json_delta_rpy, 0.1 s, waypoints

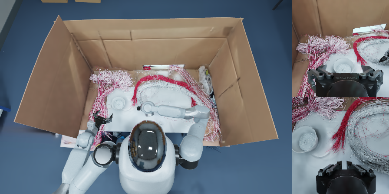R 387 73 84, 28 24 -93, 25 -95 -17, 14. L 305 319 229, 79 -22 -56, -28 -96 -1, 101. Camera -17 3 1393, 36 1 -93, 3 -100 0

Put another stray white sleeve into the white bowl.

{"right": {"position": {"x": -18.3, "y": -61.9, "z": -3.6}, "rotation": {"roll": -3.2, "pitch": 5.7, "yaw": -8.2}}}
